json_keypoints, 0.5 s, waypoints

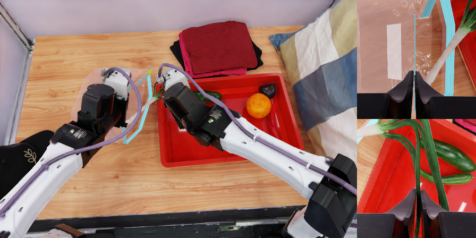R 351 -16 156, 69 21 -69, 43 -89 17, 5. L 365 161 161, 76 -22 -61, -31 -95 -5, 1. Camera 11 17 866, 40 -2 -92, -5 -100 0
{"right": {"points": [267.4, -40.4, 238.9, 345.3, -4.5, 154.0, 356.2, -26.9, 158.3]}, "left": {"points": [273.6, 186.5, 233.6, 362.0, 150.5, 160.1, 368.6, 170.9, 161.2]}}

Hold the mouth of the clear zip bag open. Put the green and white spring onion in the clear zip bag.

{"right": {"points": [279.3, 4.9, 228.5, 364.1, 37.6, 149.6, 371.8, 19.4, 152.8]}, "left": {"points": [272.1, 185.5, 233.6, 361.6, 151.4, 160.6, 367.6, 170.5, 161.9]}}
